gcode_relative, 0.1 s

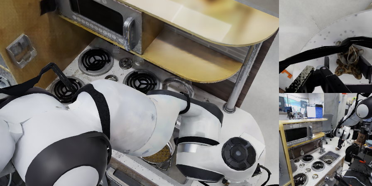R 646 -381 30, 28 -7 -96, -58 78 -23, 52. Camera 212 -341 990, 45 31 -84, 56 -83 0

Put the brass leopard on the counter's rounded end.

G91 G1 X2.9 Y4.0 Z17.5 A1.1 B-0.5 C-0.8 S52.0
